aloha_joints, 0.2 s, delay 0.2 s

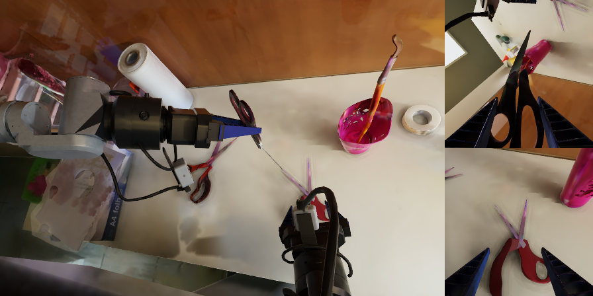R joints 46 -19 22 -130 0 23 -89, 218 -171 45, 77 19 -62, 24 -97 0, 79. L joints -86 66 -85 -124 -101 -14 31, 327 -81 285, 11 -82 -56, 49 53 -69, 61. Camera 155 -209 703, 28 38 -88, 12 -93 -36
[-1.498, 1.143, -1.489, -2.171, -1.768, -0.244, 0.536, 0.59, 0.799, -0.328, 0.393, -2.277, 0.001, 0.403, -1.562, 0.76]

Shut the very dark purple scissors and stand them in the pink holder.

[-1.542, 1.063, -1.492, -2.096, -1.677, -0.245, 0.724, 0.20, 0.799, -0.328, 0.393, -2.277, 0.001, 0.403, -1.562, 0.76]
